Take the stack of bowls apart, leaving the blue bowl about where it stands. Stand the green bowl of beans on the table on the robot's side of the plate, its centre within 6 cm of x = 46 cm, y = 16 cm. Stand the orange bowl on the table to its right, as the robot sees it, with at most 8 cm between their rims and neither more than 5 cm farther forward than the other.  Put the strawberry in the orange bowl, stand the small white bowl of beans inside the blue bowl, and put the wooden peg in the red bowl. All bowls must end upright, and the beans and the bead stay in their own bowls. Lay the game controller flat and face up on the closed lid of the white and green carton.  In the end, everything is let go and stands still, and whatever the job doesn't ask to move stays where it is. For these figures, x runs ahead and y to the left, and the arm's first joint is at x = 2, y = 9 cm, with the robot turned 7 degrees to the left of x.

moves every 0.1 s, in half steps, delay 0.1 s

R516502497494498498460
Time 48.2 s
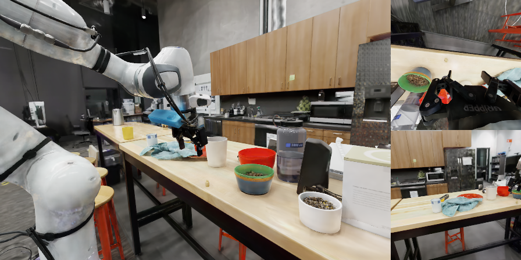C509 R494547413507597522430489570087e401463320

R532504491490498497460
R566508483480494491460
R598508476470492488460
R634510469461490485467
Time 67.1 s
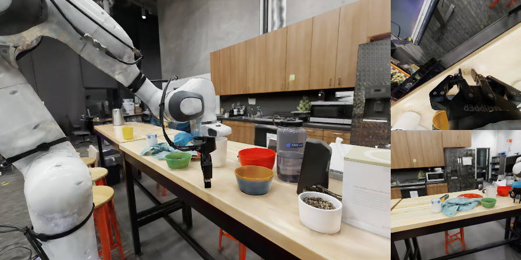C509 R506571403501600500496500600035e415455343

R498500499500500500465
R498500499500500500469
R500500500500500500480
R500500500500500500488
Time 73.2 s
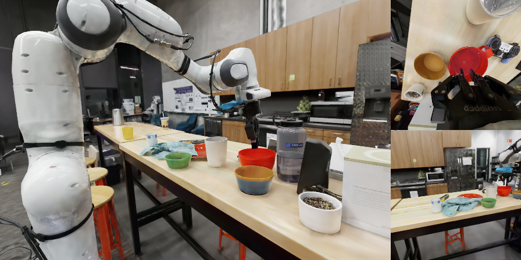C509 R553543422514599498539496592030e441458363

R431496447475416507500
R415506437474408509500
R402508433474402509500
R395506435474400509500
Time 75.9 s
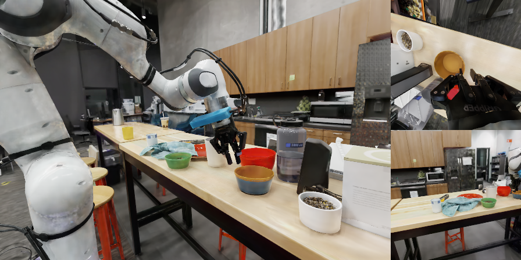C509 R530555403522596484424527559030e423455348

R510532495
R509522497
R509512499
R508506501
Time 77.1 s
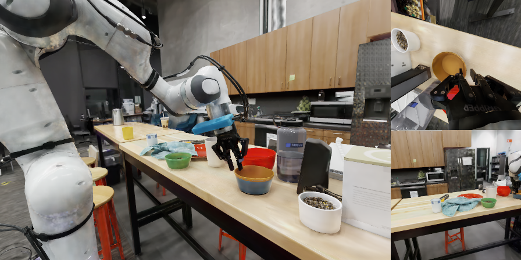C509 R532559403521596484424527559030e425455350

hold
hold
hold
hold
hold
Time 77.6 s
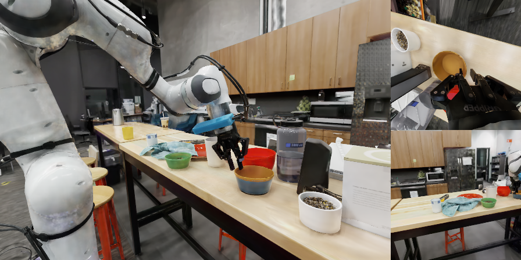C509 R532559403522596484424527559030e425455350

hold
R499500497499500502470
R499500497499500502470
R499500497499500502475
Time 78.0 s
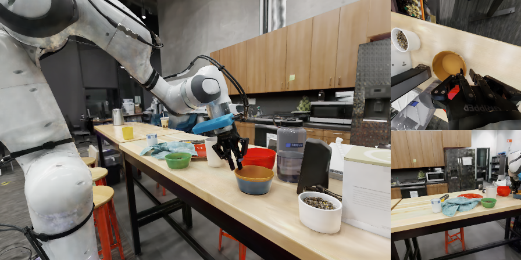C509 R532559403522596484424527559021e425455350

R498500499499500502485
R498500499500500500495
hold
hold
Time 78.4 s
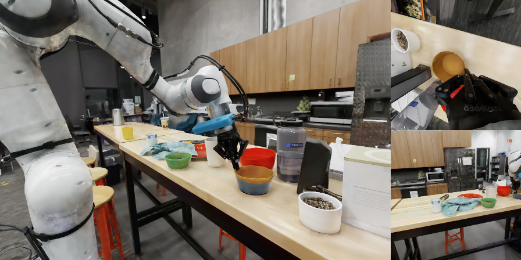C509 R532559403521596483424527559002e424455350

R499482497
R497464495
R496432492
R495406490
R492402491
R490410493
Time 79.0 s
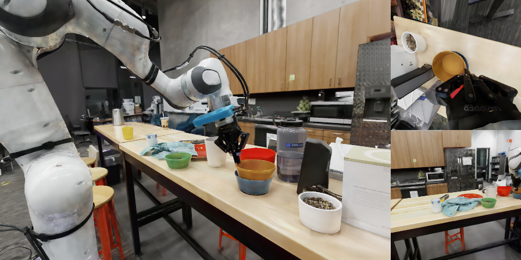C509 R533549401522596482425529560000e423455348

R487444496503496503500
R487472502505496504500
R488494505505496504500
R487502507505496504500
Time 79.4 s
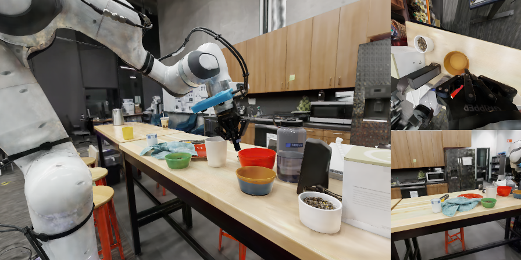C509 R533541400523596482426529560000e420455346

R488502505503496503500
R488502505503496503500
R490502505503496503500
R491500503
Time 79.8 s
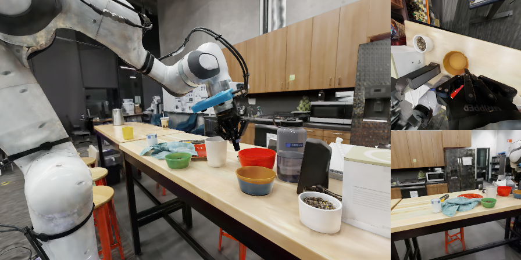C509 R532542401522596483425528560000e420455346

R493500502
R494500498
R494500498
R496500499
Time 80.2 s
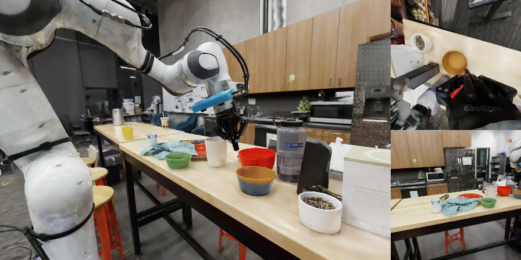C509 R532542401521596483424527559000e419455346

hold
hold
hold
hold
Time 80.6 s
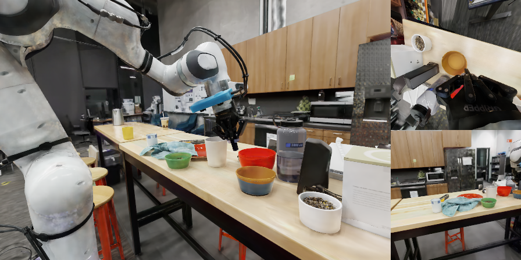C509 R531541401521596484424527559000e419455345

hold
R502514501500500500530
R501526503500500500530
R502546507500500500526
R507562513501500498516
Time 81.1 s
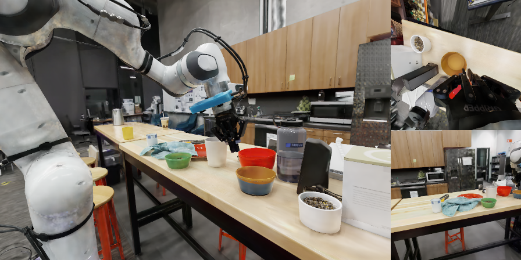C509 R530543401520596483424526559018e419455346

R512564514501502498507
R514562515
R515542511
R516524509
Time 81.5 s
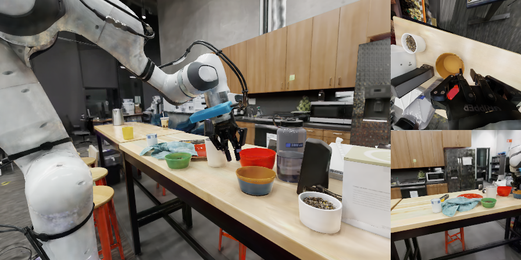C509 R529551401519597483423525558030e421455347

R517512507502502494500
R517506507502502494500
R515506507502502494500
R513506504
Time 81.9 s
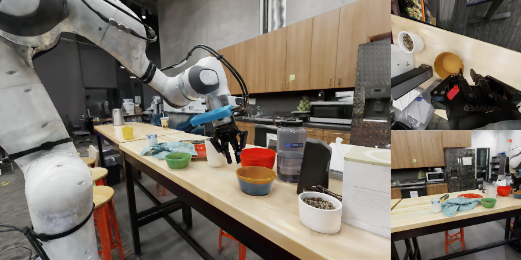C509 R530553402520597484423525559030e422455348

R510504501
R506504500
R504502499
hold
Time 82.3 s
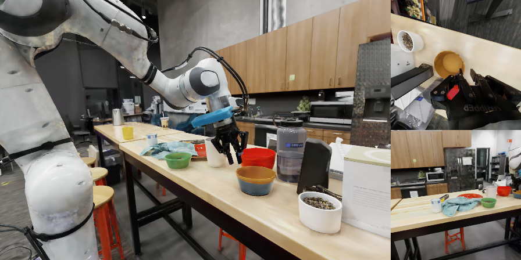C509 R531554403521597484424526559030e423455348

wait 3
R503508497
R506518495
R506528494
R506536494
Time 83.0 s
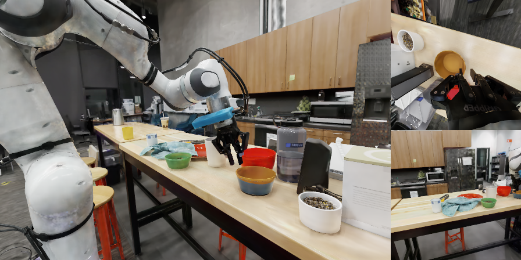C509 R532555402521596484424527559030e423455349

R504530495
R501518496
R501508496
hold
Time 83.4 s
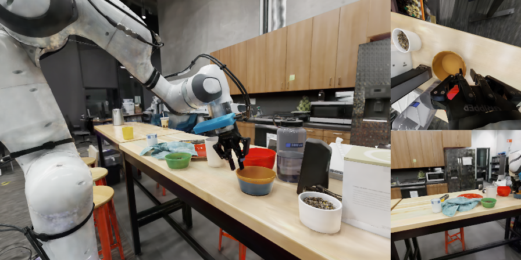C509 R532558402521596484424526559030e425455350

hold
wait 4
R499500497500502500470
R499500497500500500470
R498498499500500500474
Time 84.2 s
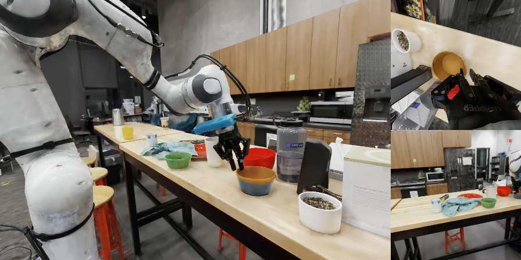C509 R533559402521596484424526559021e425455350

R498498499500500500484
R497498501500500500495
hold
hold
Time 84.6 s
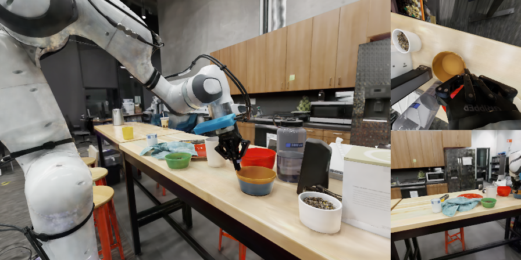C509 R533559401521596484424526559002e425455349

R498480499
R497464497
R498432493
R495404488
R495400488
R495408490
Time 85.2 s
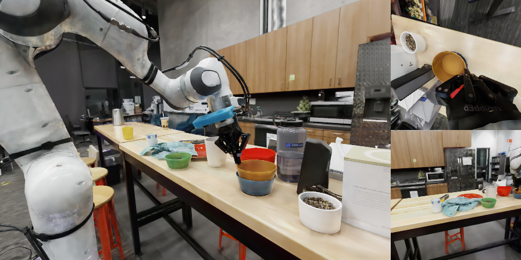C509 R533551400522596484425527561002e422455347

R493440496
R492468499498496506498
R492488504498496508498
R492494504498496508498
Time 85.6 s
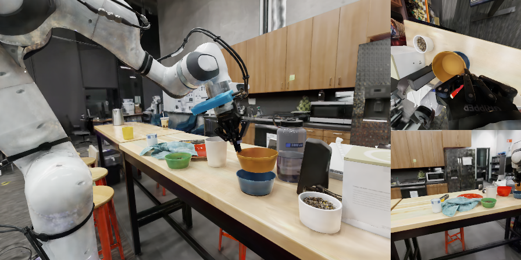C509 R533542399524596484426529561002e419455345

R494496505498496508498
R496496505498496508498
R498496506500498506498
R500496506
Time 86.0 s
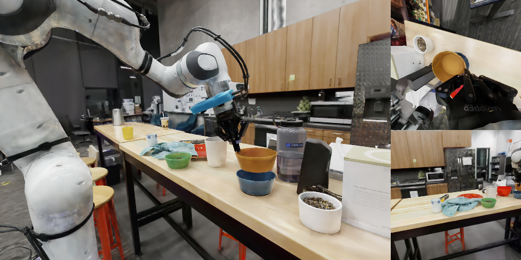C509 R532542399523596483425528560002e419455345

R503500505
R503502505
R501502503
hold
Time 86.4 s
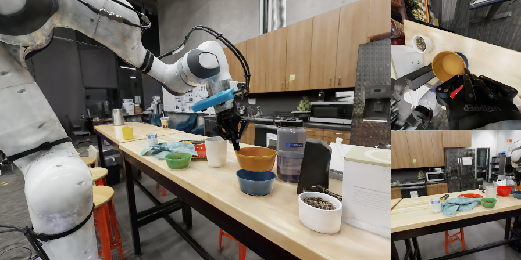C509 R532541400521596484424527559002e419455345

hold
hold
hold
R487486507
R477472512
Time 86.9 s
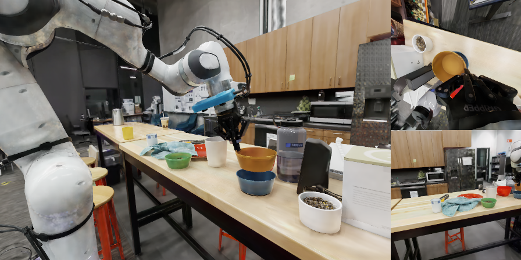C509 R532542400521596484424526559002e419455345

R444474532
R410478551
R381498571
R365516583
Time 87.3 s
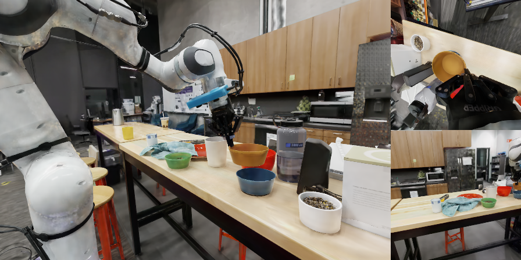C509 R524538407520597483423526558002e417455345

R365540589
R373554590
R389568591501504496498
R403578593501506496498
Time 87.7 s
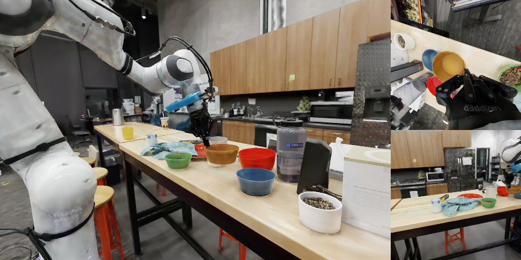C509 R506543421520597483422526557002e414455345

R431582579503506497498
R452586566503506497498
R477578539505504497498
R492568518505504497498
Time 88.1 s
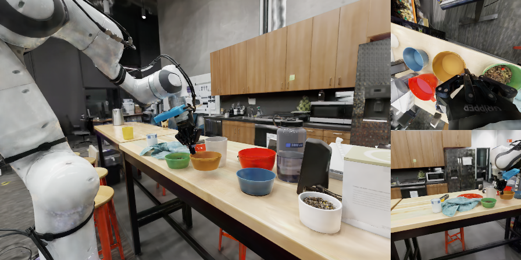C509 R495553433520596482423527557002e416455349

R500546506506504495498
R502526501504504495498
R503512499504504495498
R503508499504504493498
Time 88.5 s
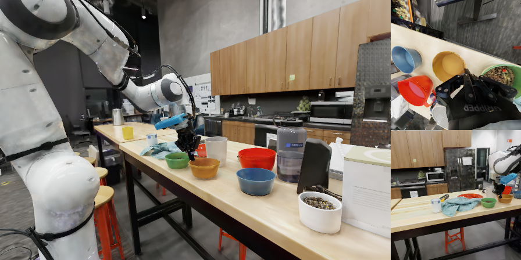C509 R494559434519597482422526558002e418455352

R503506499504504493498
R503506499504504493498
R503506497502502494498
R502504494
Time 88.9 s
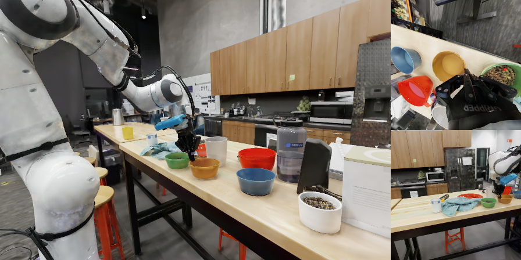C509 R494560435520597483424526559002e418455352

R502500494
R499498496
R499498496
hold
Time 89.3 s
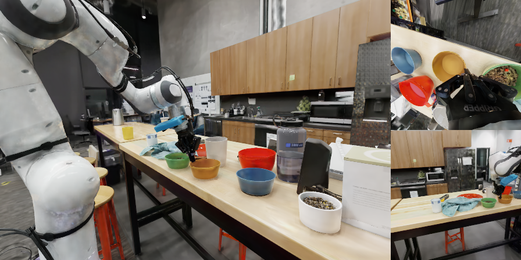C509 R494560434521596483424527559002e418455351

hold
hold
hold
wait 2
R500500500500500500518
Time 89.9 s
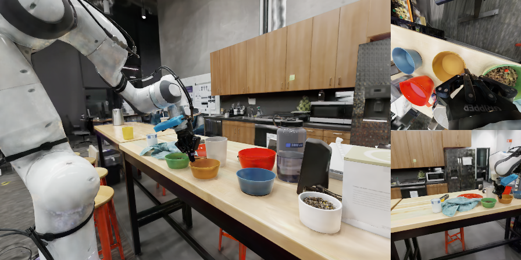C509 R494560434521596483424527559002e418455351

R500498500500500500518
R499500502500500500515
R500500500500500500506
R496482505
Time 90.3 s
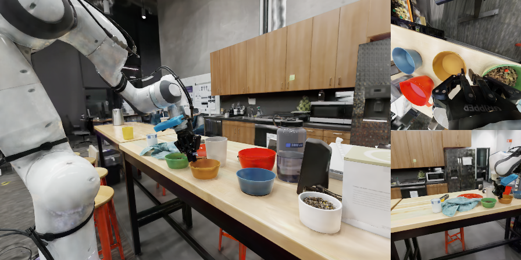C509 R494560434521596483424527559020e418455351

R493464510
R485430533501500503540
R481404555501500504540
R479400594503502509540
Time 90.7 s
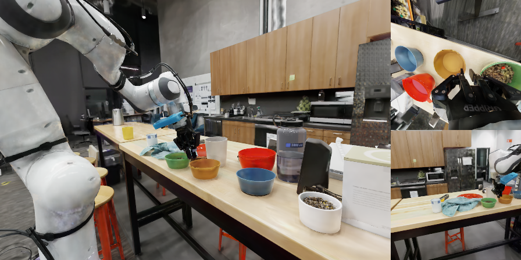C509 R494553437523596485424528559033e417455350

R480410630506502514532
R492444657507502519523
R509476677505502523513
R537514680504502527500
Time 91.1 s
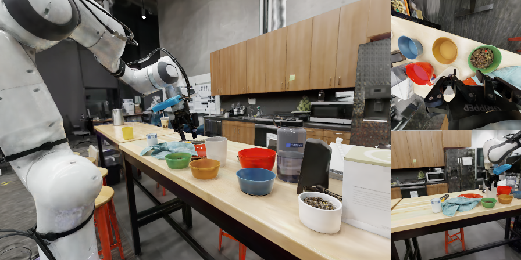C509 R492540454521597491423522560066e422455357

R561536677505502529500
R589558663504502527500
R607568647504502527500
R616572629505500525500
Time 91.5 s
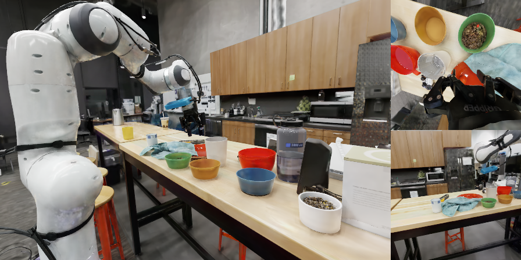C509 R502545476513599495423513562066e436460374

R618572617505498523500
R594566593507498523500
R571558575507496523500
R539538550507496519500
